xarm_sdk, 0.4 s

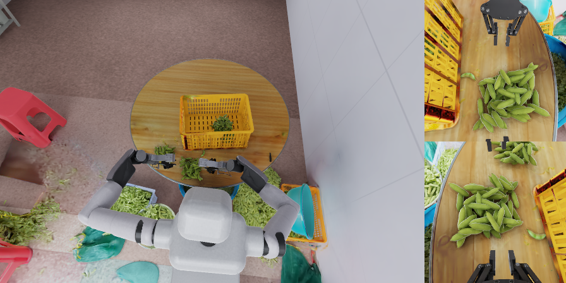R 438 49 87, 29 58 -77, 95 -6 31, 18. L 441 249 90, 30 -57 -76, -95 -7 -32, 18. Camera -107 -1 1309, 51 2 -86, 9 -100 2
right.set_servo_cartesian([438.1, 48.6, 86.8, 158.2, -34.4, 98.9])
right.set_gripper_position(216)
left.set_servo_cartesian([441.0, 249.1, 89.9, -157.3, -34.1, -99.1])
left.set_gripper_position(221)

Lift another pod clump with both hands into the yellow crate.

right.set_servo_cartesian([436.9, 50.0, 80.5, 158.1, -34.4, 98.8])
right.set_gripper_position(213)
left.set_servo_cartesian([438.4, 251.3, 83.5, -157.4, -34.1, -98.9])
left.set_gripper_position(212)
